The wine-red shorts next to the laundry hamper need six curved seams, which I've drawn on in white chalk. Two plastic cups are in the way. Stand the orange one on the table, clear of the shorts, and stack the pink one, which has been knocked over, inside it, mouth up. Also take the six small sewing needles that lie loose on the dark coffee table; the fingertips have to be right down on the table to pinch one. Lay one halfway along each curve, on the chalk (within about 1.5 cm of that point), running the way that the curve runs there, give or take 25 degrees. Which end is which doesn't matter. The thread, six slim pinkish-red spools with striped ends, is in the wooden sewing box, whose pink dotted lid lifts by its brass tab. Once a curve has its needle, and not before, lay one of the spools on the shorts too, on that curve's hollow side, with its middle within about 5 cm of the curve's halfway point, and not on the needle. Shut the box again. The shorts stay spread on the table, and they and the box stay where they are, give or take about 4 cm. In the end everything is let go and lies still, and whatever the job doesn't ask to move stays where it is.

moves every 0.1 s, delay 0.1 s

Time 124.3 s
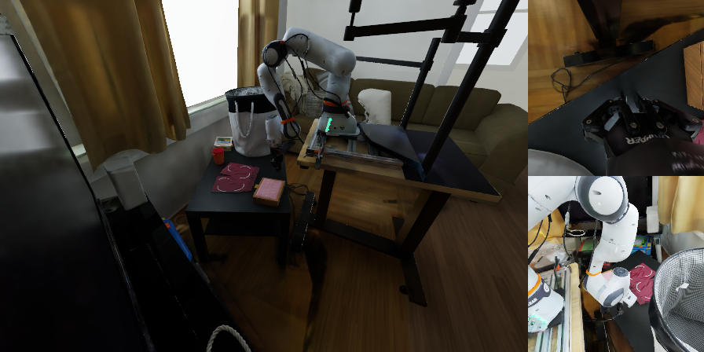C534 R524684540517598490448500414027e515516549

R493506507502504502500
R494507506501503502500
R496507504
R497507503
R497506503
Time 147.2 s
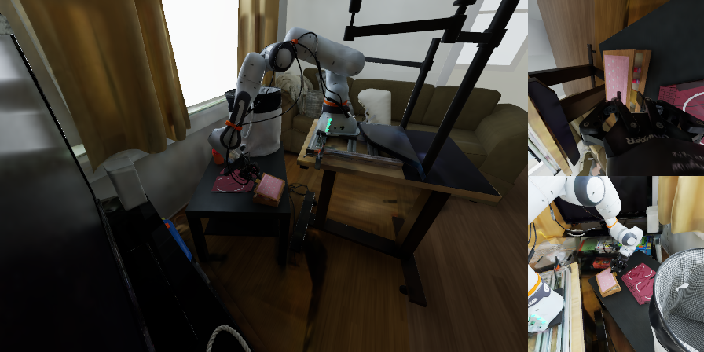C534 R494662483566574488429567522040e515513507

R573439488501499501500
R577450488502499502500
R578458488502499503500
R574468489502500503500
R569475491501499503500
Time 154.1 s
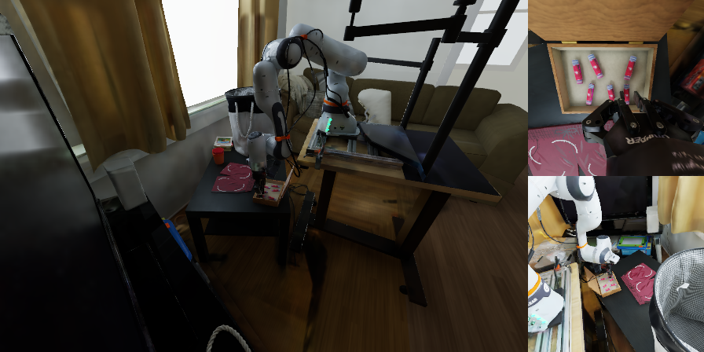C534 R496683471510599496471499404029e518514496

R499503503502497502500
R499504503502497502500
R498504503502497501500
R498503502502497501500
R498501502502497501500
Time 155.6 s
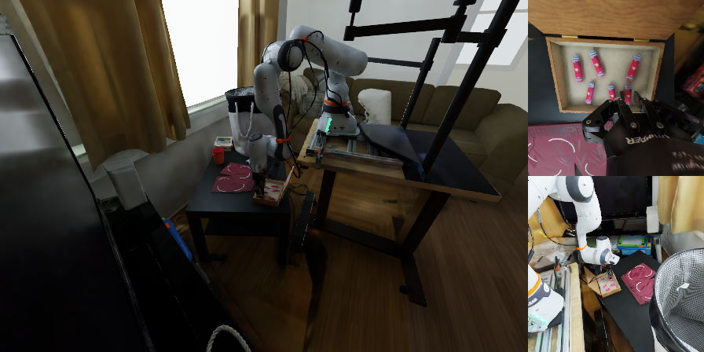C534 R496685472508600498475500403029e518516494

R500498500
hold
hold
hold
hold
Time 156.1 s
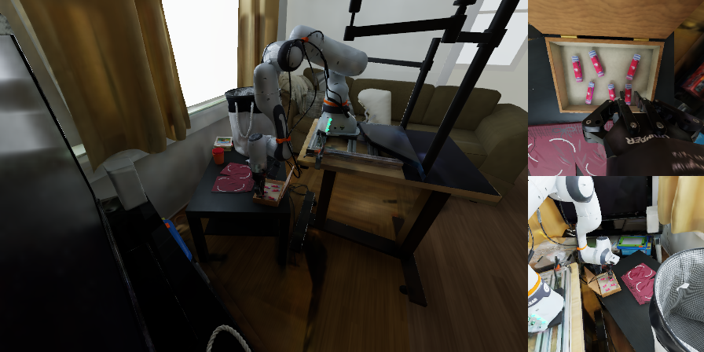C534 R495685472508600498474500404029e518516494

hold
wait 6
R501499500500500500471
R501499500500500500471
R500499500500500500474
R500500500500500500485
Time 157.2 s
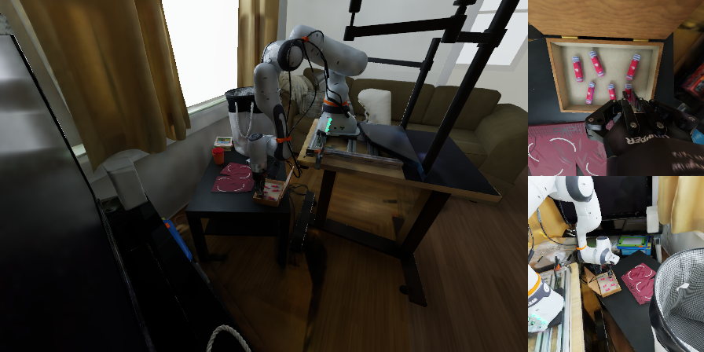C534 R496684472508600498474500404013e518515494

R500500499500500500488
R500500500500500500488
R500501500500500500488
hold
R500500499
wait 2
R500500500
hold
R500490499
R500480499
R499463500
R499450501
R488448506500504499490
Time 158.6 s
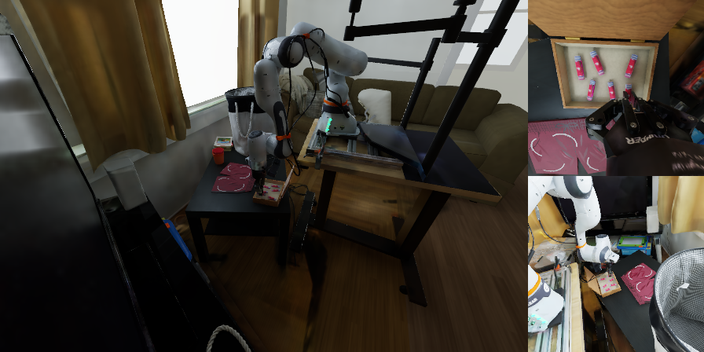C534 R494678471507600497474499403013e519510495

R477450512500507499490
R456465522501511498490
R440479529500515497490
R427494532500517497490
R419506530499519497490
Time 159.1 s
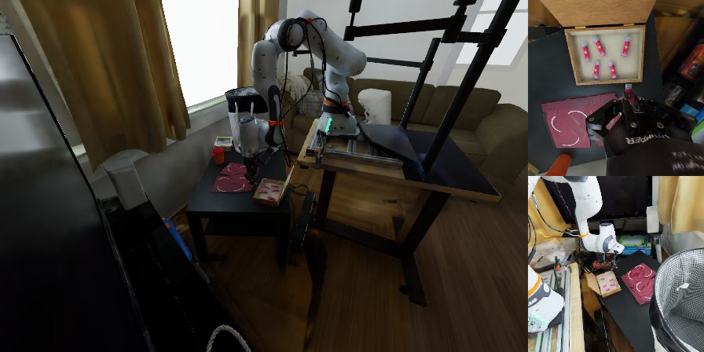C534 R478664479505600498462500408013e519500503

R415515527498519497490
R414523523498519497490
R421532518497517497490
R427538515497516498490
R442545508497513498490
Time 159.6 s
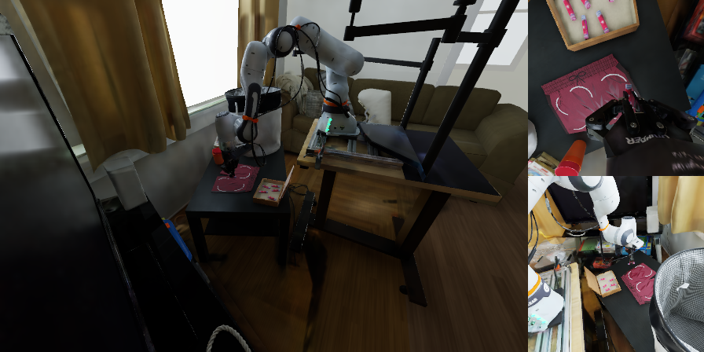C534 R449665492505600498442501418013e514508513

R455549504497510498490
R471549499497507498490
R482546496497505498490
R489538495497503498490
R493530495497503498490
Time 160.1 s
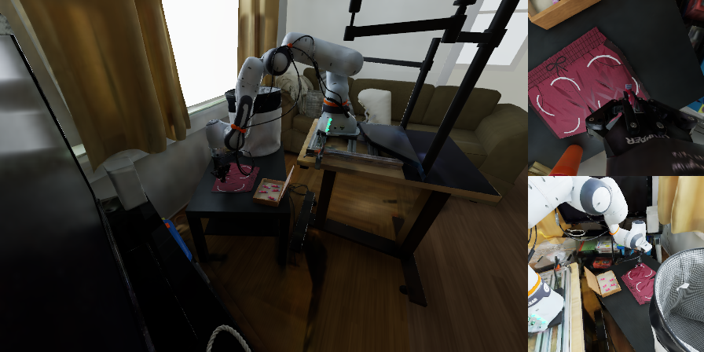C534 R439677495505600497437501423013e512524515

R494523495497502498490
R496518496497502498490
R497514496497502498490
R498511496498502498490
R499511496498502498490
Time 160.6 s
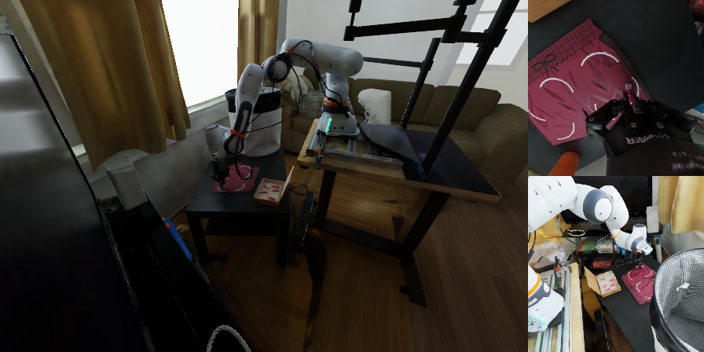C534 R438681495505600497436500423013e513530515

R500511497498501498490
R500512497498501498490
R499512497
R498510497
R498509497
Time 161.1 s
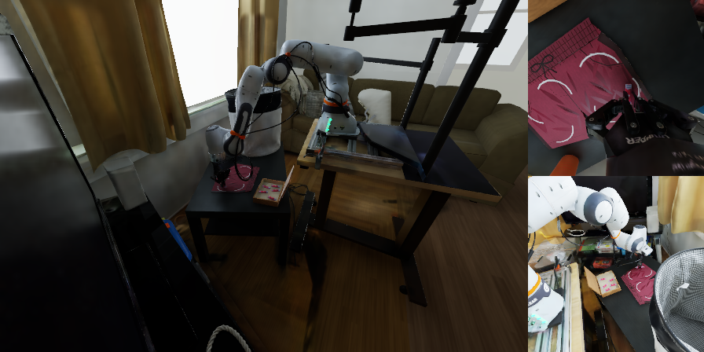C534 R438683494505600496435500424013e513532515

R498507497
R498506498
R498505498
R499505498
R499504498
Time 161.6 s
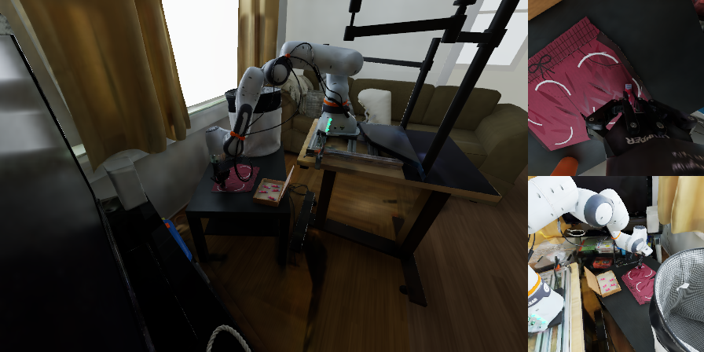C534 R438684494506600496435500424013e513534515

R499503499
R499502500
hold
hold
hold
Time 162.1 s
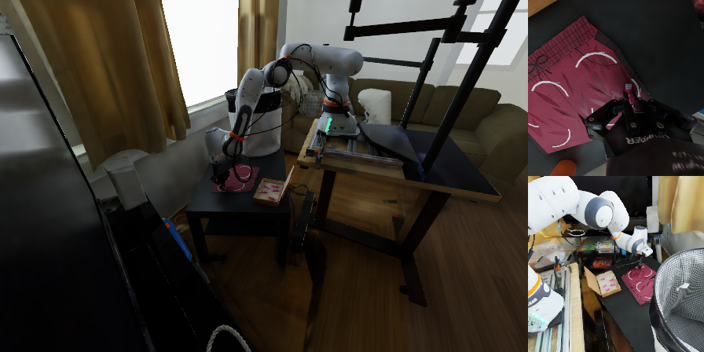C534 R437685494506600495435500424013e513535515

hold
hold
hold
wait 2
R501499500500500499515
R501498500500500499515
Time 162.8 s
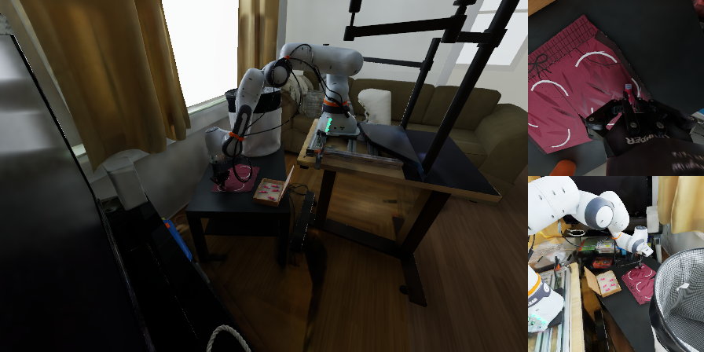C534 R437685494506600495435500424013e513535515

R501488500500500500515
R500477500500500500507
R508462500
R519448501
R545447501500497499500
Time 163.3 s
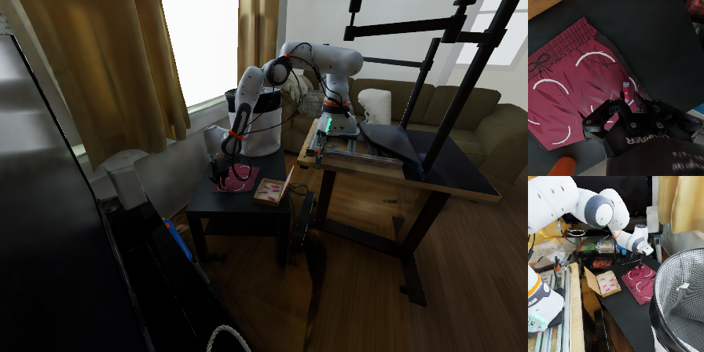C534 R437680493506600494435500424028e513529515

R567449502500496500500
R589461503501494500500
R603470505501493500500
R608476507501492500500
R608479507502492501500
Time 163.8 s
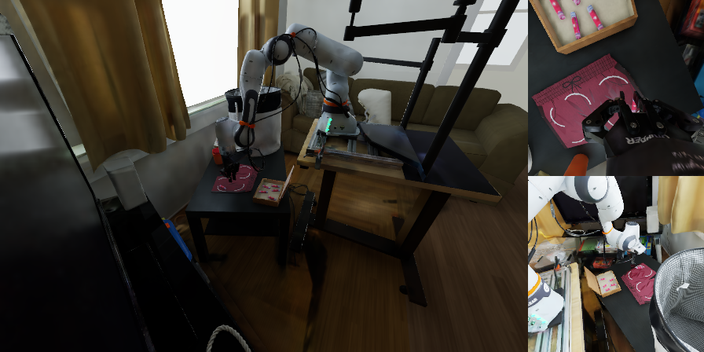C534 R461671491508599493440499420028e513511515

R603480507502493501500
R598480508502493502500
R584489508502494502500
R572498509502495503500
R548510508502497503500
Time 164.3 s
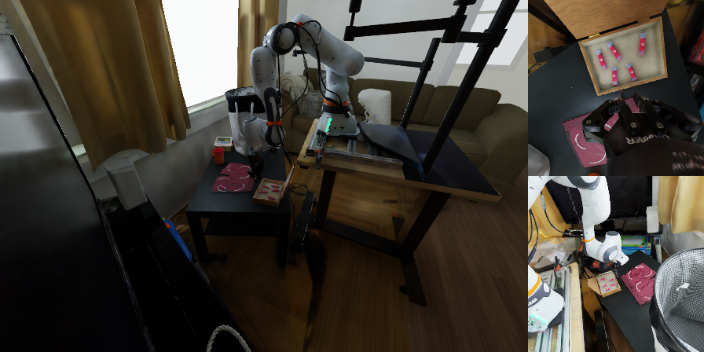C534 R493671491510599493447500415028e516503511

R528520507502498503500
R511524505502500503500
R501525505501501504500
R495522504501501504500
R492518503501501504500
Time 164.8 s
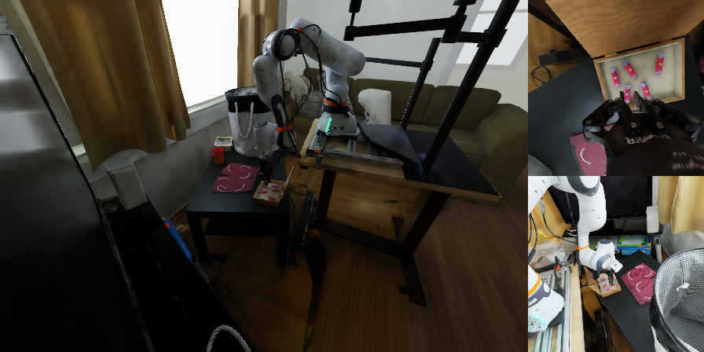C534 R505679492511599495450501413028e515508507

R492514502501501504500
R492510501501501504500
R493506501501501504500
R494503502501501504500
R495503502501501504500
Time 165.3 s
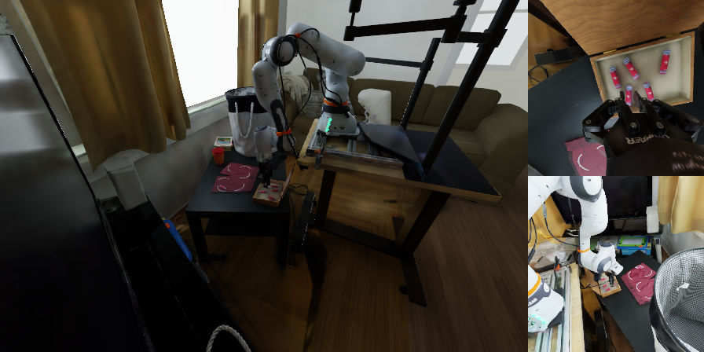C534 R504682492510599495450501413028e514512507

R495503502501501503500
R495504502501501503500
R495504502501501503500
R495505503501501503500
R496505503501501503500
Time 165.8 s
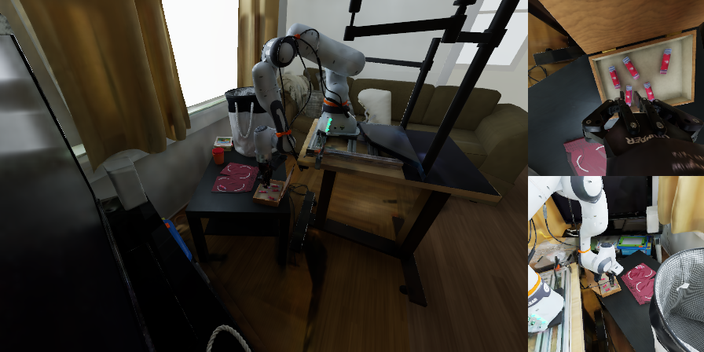C534 R504683492510599495450500414028e514513507

R496504503501501503500
R496502503501501503500
R495501503501501503500
R495500502501501503500
R496500502501501503500
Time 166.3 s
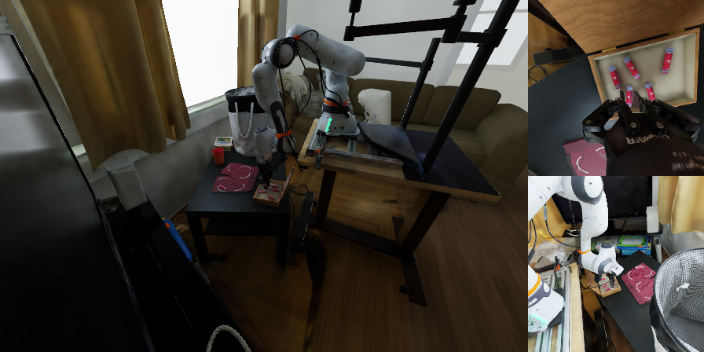C534 R503684493509599495450500414028e514514506

R498501500
hold
hold
hold
hold
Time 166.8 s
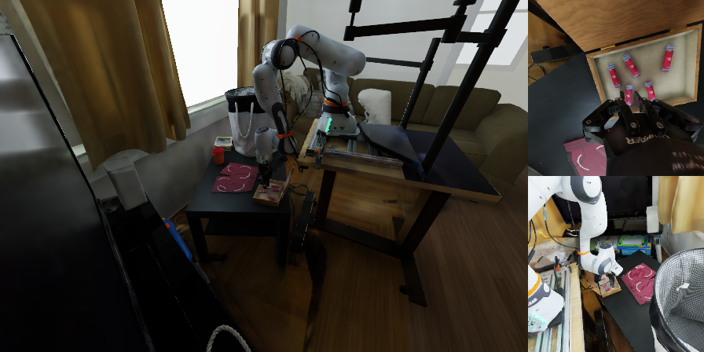C534 R503684492507600496449500414028e515515505

hold
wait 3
R500499500500500500472
R500499500500500500472
R500499500500500500475
R500499500500500500485
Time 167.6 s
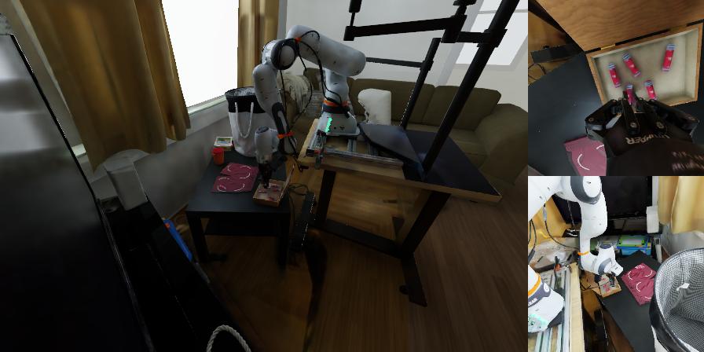C534 R503684493507600496449500414014e515515505

R500499500500500500488
R500499500500500500488
R500499500500500500488
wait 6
R500488500
R500478500
R500460502
R502445503
R496442518500498499490
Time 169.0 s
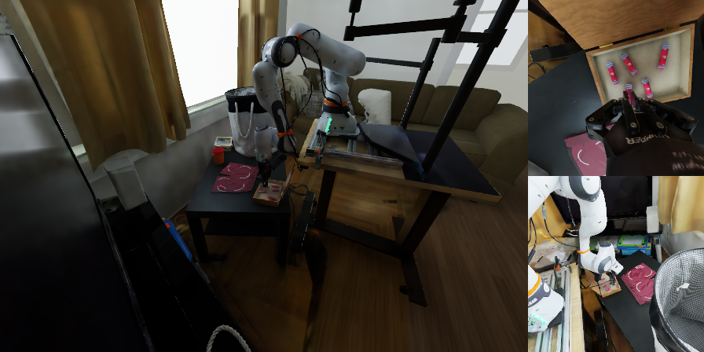C534 R501679492505600495449499414013e515510507

R490445532500497498490
R478461555501494497490
R469475572501492496490
R462489582501491497490
R457500583500490497490
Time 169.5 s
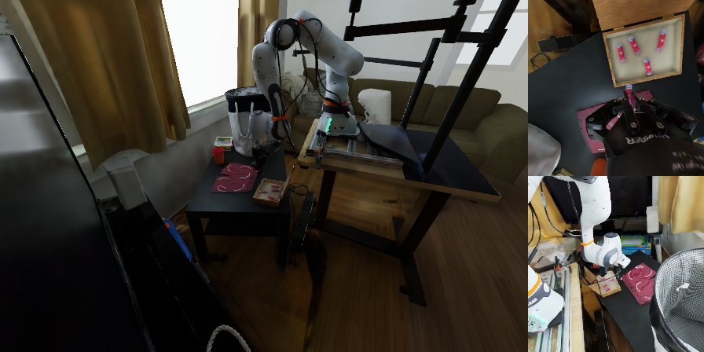C534 R491666509505600496453499412013e517498520

R454507581500489497490
R452511576499489497490
R453519566499489498490
R455526559498490498490
R464535544498492498490
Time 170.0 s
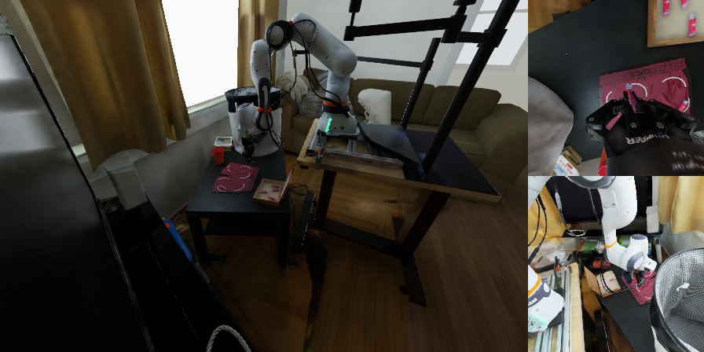C534 R474666541506600499463501407013e517501542

R471542532498493498490
R481543516498495498490
R488542505498496498490
R493535498498497498490
R495528496498497498490
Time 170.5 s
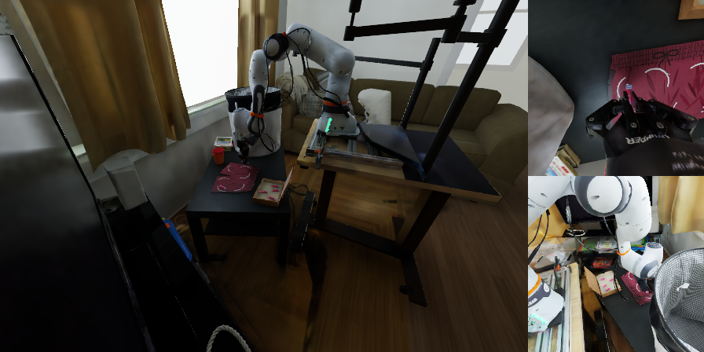C534 R468678550507600498467500406013e516512551

R497520497499497499490
R497515499e498515499
R498510499
R498508499
R498507499
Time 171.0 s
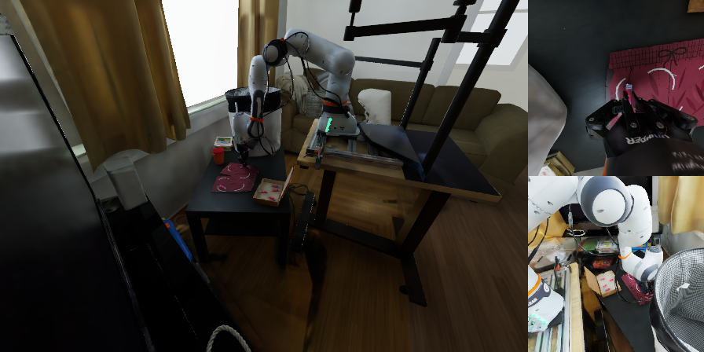C534 R467682550507600498468500405013e516517551

R499508499
R499509499
R500509499
R500510499
R499510499
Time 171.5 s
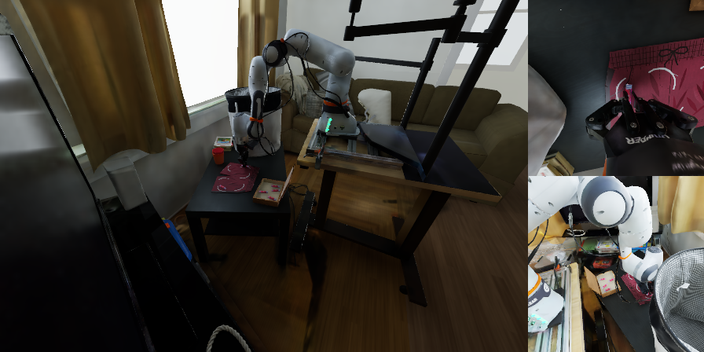C534 R467683550507600498468500405013e516518551

R499509499
R499508499
R499507499
R499506499
R500506499
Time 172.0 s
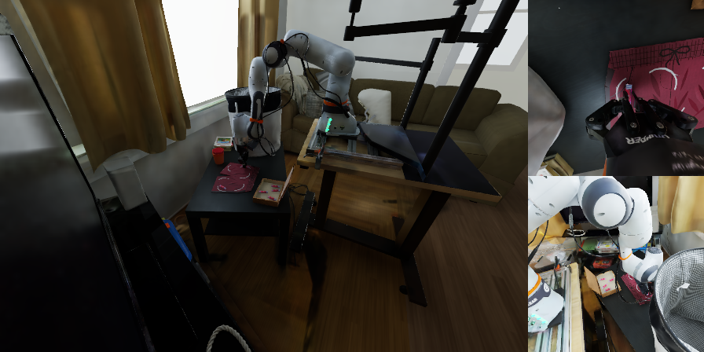C534 R467684550507600498468500405013e516519551

R500505498
R501504498
R500502499
hold
hold
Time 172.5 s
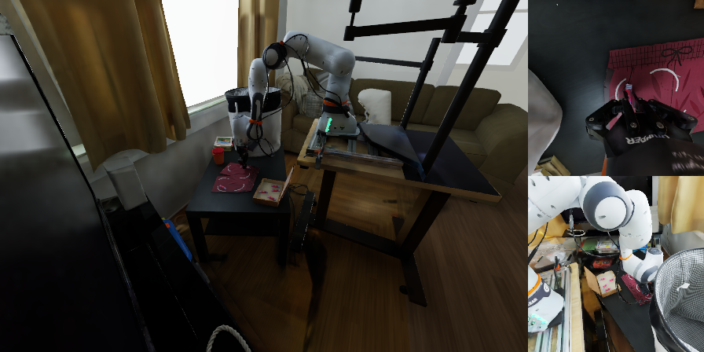C534 R467685549508600497469500405013e516520550

hold
hold
hold
hold
R501498499500501499515
R501497499500501499515
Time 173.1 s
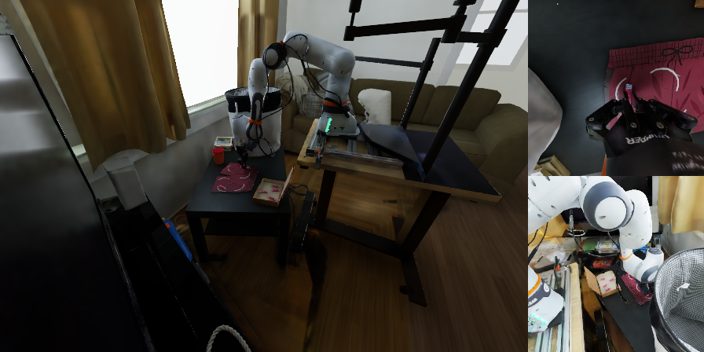C534 R467685550508600498469500405013e516520550

R501486499500501500515
R500475499500500500507
R507459492
R517445484499500498500
R537444465499499496500
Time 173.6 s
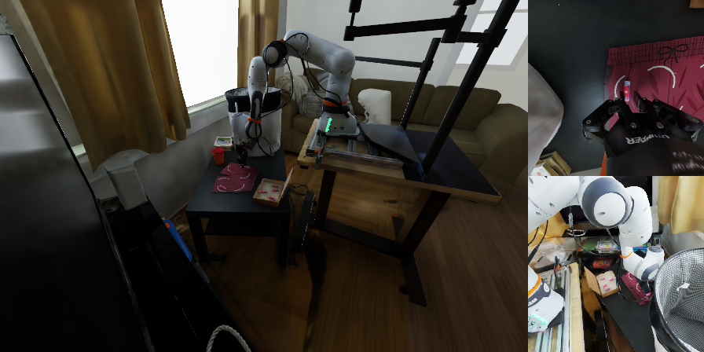C534 R465681549507600497469500405028e516517549

R553448450499498495500
R567460437500498494500
R573471430500498494500
R574478428500498495500
R572482431500499496500
